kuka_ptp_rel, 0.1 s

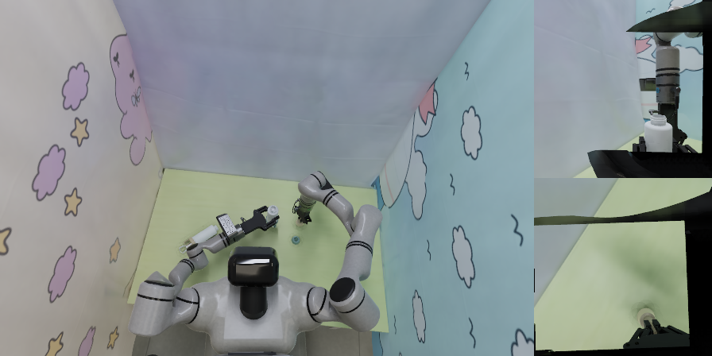R joints 58 92 -128 -59 -112 -80 -82, 379 -189 72, 0 0 -100, -87 -50 0, 7. L joints -16 -123 118 44 -152 -52 145, 370 -66 154, 50 -87 0, -87 -50 -1, 42. Camera -95 -13 1316, 47 -2 -88, -1 -100 2

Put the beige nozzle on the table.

R: PTP_REL {A1 -0.16, A2 0.80, A3 -0.29, A4 1.14, A5 -0.35, A6 0.89, A7 -0.48}
R: GRIP(0.0)
L: GRIP(0.0)
